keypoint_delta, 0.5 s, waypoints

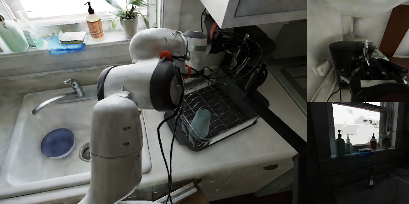R 396 543 760, 97 15 18, 19 -8 -98, 15. Camera 835, 0 78 62, 100 0 0

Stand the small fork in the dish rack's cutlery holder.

R501568501499515484493517513
